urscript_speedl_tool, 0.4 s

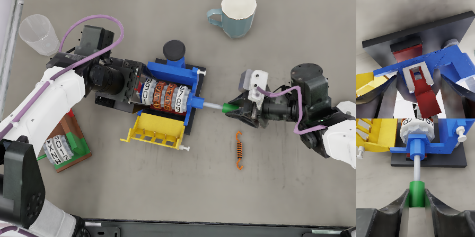R 63 805 285, -91 33 23, 24 -2 97, 22. L -135 811 335, 33 92 21, 26 -30 92, 62. Camera 891, -7 95 31, 100 7 0

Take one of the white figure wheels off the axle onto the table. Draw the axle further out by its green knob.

speedl(in_tool([-0.003, -0.002, 0.002, 0.02, 0.00, 0.00]), a=5) # right
rq_move(155) # right
speedl(in_tool([-0.002, 0.001, 0.000, 0.00, 0.00, 0.01]), a=5) # left
rq_move(111) # left
